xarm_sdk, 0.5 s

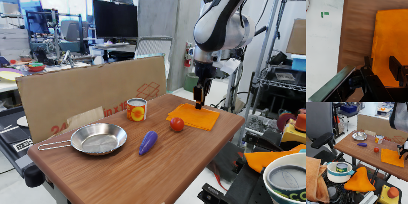R 572 -235 22, 1 -4 -100, -22 97 -5, 36. Camera 259 409 300, 60 -71 -38, -74 -67 6
arm.set_servo_cartesian([571.8, -235.2, 21.5, -177.4, 0.0, -167.3])
arm.set_gripper_position(345)

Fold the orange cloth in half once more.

arm.set_servo_cartesian([571.1, -235.3, 21.5, -177.0, 0.0, -167.3])
arm.set_gripper_position(338)
